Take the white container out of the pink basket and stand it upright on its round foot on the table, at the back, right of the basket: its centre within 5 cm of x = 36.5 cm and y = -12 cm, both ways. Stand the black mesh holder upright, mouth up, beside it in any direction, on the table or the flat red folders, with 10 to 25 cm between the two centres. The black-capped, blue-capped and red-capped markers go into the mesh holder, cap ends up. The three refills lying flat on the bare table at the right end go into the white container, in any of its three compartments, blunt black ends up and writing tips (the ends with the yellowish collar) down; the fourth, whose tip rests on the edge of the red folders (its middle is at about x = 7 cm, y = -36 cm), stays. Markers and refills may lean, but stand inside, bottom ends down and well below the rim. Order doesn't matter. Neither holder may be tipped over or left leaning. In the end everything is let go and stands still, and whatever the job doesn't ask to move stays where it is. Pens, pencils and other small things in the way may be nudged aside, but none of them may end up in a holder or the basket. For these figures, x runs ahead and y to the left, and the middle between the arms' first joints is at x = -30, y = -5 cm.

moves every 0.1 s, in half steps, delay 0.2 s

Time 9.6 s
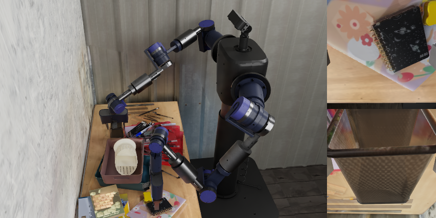C534 R427819666497592538401501490091e500711671 L490800509498600503490497599090e547787508

R499514506
R500508504500500500495
R500502500500500500495
R500500500500500500492
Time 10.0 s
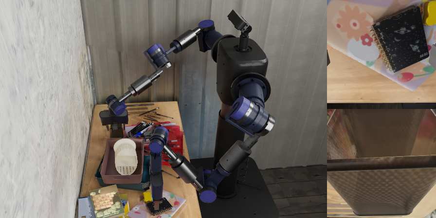C534 R427822667497592538401501490089e500714672 L490800509498600503490497599090e547787508

R500500500500500500492
R500500500500500500492
R500500500500500500492
R500500500500500500492
